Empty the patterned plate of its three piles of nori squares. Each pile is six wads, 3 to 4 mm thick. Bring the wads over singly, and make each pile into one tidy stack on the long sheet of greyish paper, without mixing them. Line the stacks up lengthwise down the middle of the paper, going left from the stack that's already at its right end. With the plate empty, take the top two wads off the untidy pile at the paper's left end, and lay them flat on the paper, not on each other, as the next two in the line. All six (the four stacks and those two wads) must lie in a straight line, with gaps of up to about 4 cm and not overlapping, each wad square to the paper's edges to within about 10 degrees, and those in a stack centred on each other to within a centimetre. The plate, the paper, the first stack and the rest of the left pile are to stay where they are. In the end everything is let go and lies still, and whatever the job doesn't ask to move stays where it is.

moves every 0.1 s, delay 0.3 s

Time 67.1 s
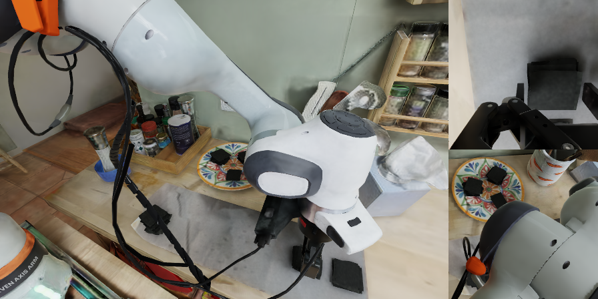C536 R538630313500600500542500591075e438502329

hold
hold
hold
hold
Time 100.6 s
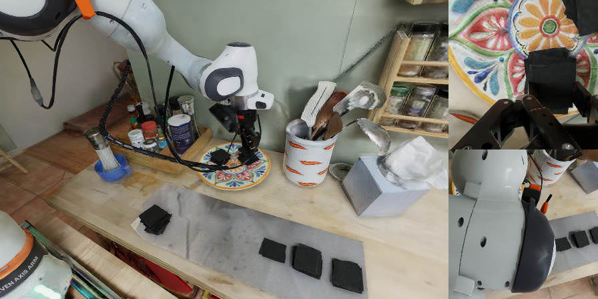C536 R516616406505600502468500595044e421498350

R512485437499526504490
R505493454500521504490
R500496470501517504490
R495497487502511503490
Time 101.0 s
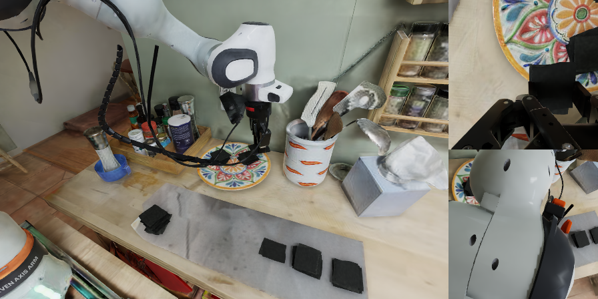C536 R523607388503600499489501599044e420495345

R492497497502507502490
R491497502502505502490
R491497503502504502490
R491497503502503502490
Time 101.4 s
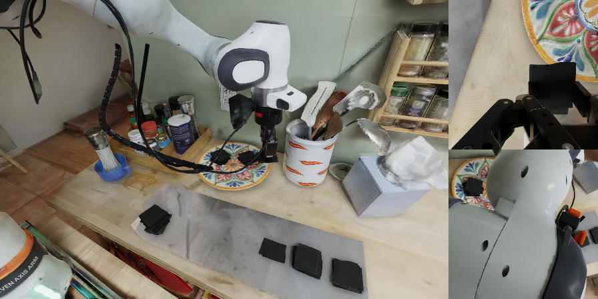C536 R526607379501600498501502600044e421494342

R491497503502503501490
R492497503
R494497501
R497498500
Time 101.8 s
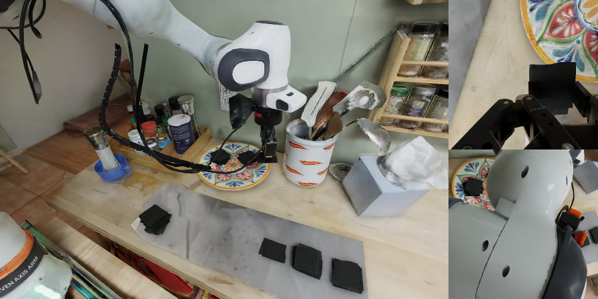C536 R525607380500600499503501600044e421494342

hold
hold
hold
R502501501
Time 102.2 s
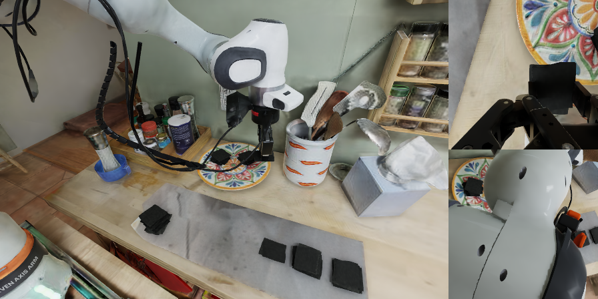C536 R523606380500600500504500600044e420493342

R502501501
R502501501
R502501501
R502501501
R502501501
R502501501
R502499493500501500490
R502497486
R501494468500505500490
R499490452500507500490
R496488433501510500490
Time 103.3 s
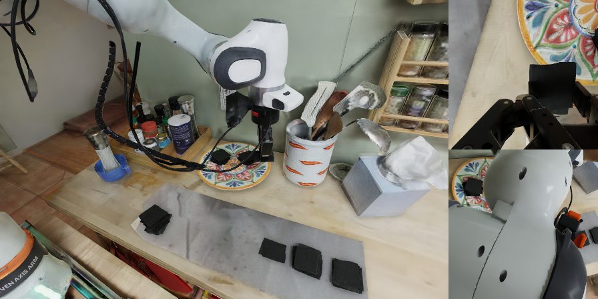C536 R523606378500600500505500600044e419492341

R494486420501511500490
R492490412501512500490
R490496409501511500490
R490511413500510499490
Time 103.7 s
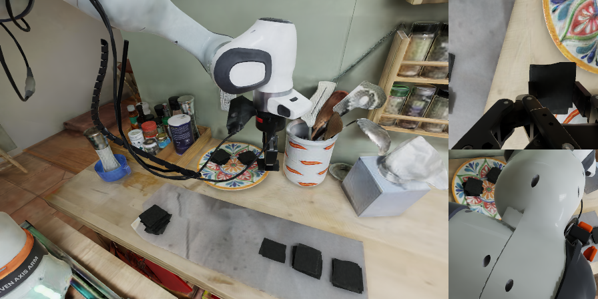C536 R524604362500600499515501599044e418490337

R490524417500509499490
R491544435500507499490
R493559452500506500490
R497560473500504500490
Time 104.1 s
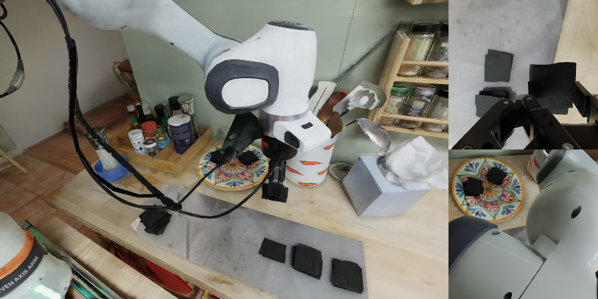C536 R523606334500600500530500595044e417487329

R501558486
R504547496
R505536500
R505524501
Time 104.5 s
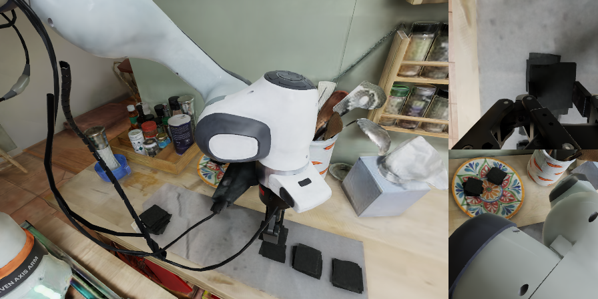C536 R520623322499600500537501593044e422490329

R506515500
R507508500
R507504500
R507503501
